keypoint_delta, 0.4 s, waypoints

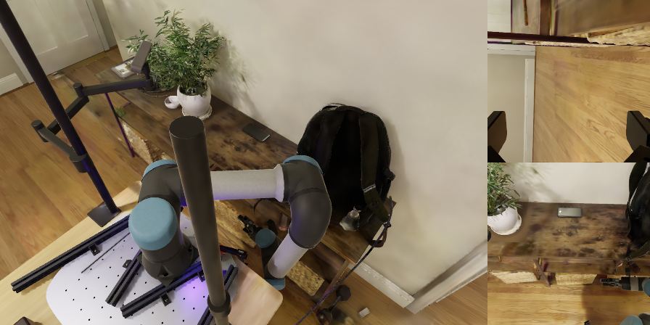R -11 1279 706, -64 33 69, 28 94 -19, 85. Camera 1378, 0 76 65, 100 0 0

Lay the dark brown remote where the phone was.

R561503474517561509589514523
